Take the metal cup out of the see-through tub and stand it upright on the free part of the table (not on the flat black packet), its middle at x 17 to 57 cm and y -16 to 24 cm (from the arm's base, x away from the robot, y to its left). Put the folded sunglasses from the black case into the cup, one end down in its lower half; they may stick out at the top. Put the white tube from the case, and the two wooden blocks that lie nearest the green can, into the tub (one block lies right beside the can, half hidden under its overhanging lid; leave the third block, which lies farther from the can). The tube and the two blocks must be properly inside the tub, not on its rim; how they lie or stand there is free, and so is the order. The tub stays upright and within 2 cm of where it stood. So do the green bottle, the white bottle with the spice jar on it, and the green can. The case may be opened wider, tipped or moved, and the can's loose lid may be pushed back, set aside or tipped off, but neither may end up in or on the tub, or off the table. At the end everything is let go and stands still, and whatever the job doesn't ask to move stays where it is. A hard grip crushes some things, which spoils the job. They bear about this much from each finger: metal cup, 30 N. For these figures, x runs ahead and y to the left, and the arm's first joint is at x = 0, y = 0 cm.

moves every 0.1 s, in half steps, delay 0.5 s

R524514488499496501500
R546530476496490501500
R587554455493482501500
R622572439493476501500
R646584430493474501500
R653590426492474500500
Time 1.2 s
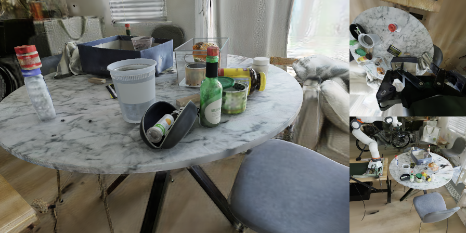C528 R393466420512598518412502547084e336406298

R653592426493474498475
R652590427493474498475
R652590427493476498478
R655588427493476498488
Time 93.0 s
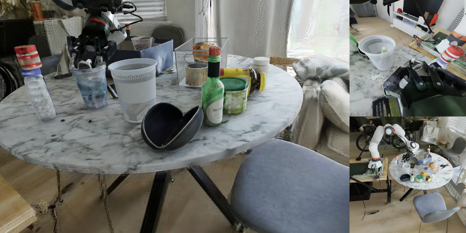C528 R440535392495549413402483496038e391425377

R499496496499500501514
R497496497499500501511
R499496499499500501511
R499496499500500500505
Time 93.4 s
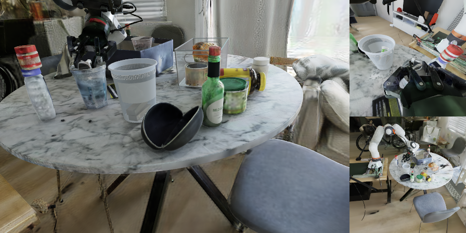C528 R439535392495550413402483496038e392425377

hold
hold
hold
hold
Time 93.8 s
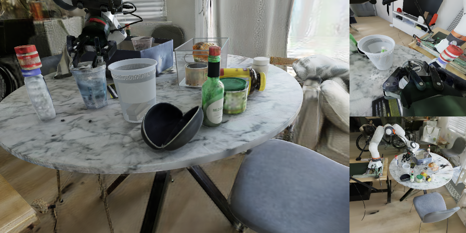C528 R439535392495549413402483496046e392425377

hold
hold
hold
R501468510
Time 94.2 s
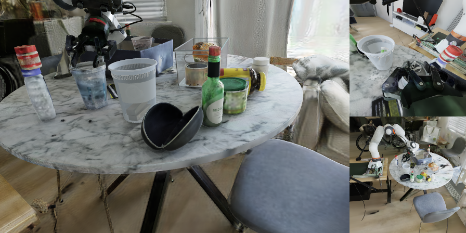C528 R439535392495549413402483496049e392425377

R501438518
R503400547
R504376571
R505388575
R505412569
R505454545
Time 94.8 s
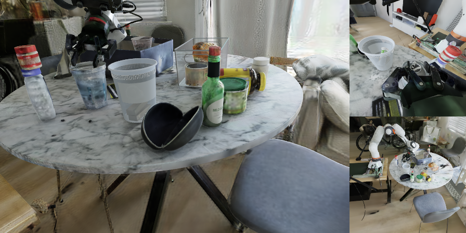C528 R439533392494549413402483497049e391425376

R504486524
R504506510496498504500
R504512507496498504500
R504514507496498504500
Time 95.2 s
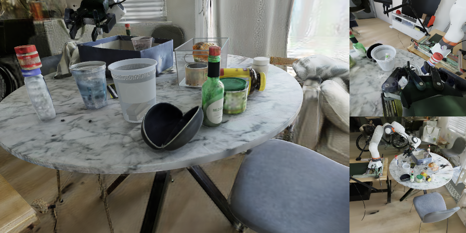C528 R440516400494550414401484498049e389422375

R504512507
R506510506
R504504504
R503500503
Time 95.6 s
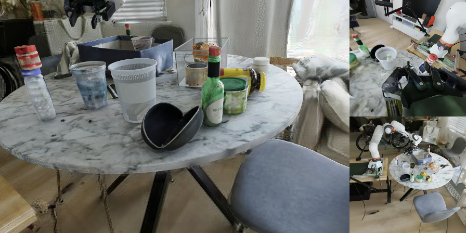C528 R440511404494551414401485497049e388422376

R503496500
R501496499
R501498499
hold
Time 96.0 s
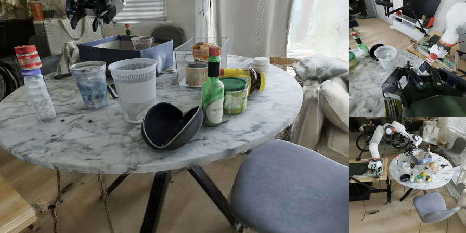C528 R440513405494549413402483497049e389424377

hold
hold
hold
hold
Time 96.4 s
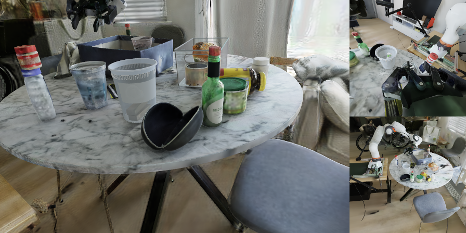C528 R440513405494549413402483497049e389425378

hold
hold
hold
hold
